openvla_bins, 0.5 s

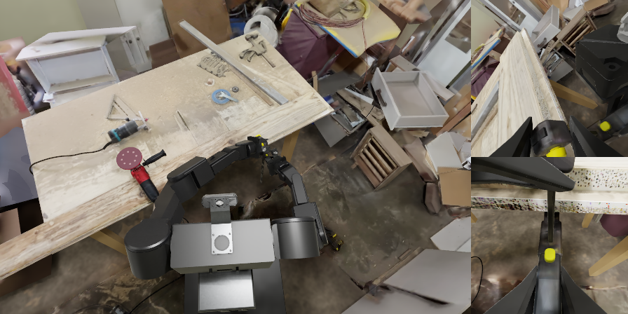R 170 12 1433, -44 -38 81, 85 -47 24, 21. L 150 -66 1369, 76 -24 60, 10 96 25, 38. Camera 1214, -2 -49 -87

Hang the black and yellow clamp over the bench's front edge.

127 130 132 128 128 128 0 126 127 129 128 127 128 0
